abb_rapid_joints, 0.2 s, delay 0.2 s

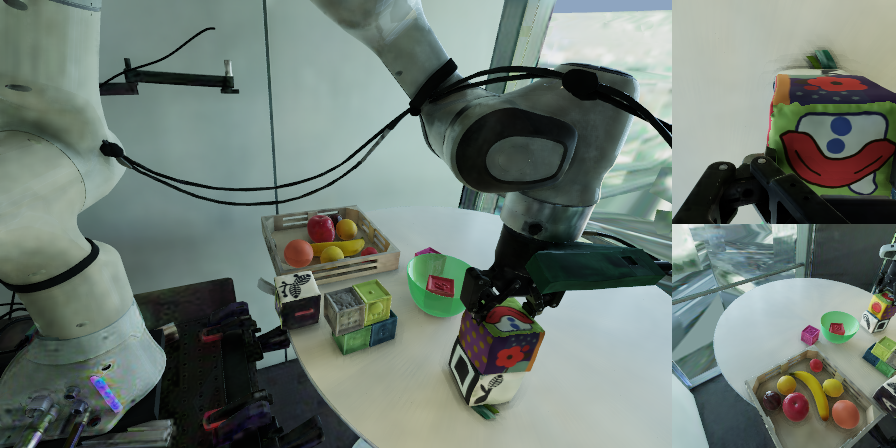R joints -19 19 -1 -116 1 136 -96, 560 -204 136, 0 0 -100, -97 24 0, 72. Camera 189 -449 493, 33 82 -47, 93 -36 4
MoveAbsJ [-19.3,19.3,-1.0,-116.5,1.0,135.7,-96.4], vmax, fine, tool0;
g_MoveTo 72.4;

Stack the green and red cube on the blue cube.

MoveAbsJ [-19.3,18.9,-1.0,-116.7,0.9,135.4,-96.2], vmax, fine, tool0;
g_MoveTo 32.1;
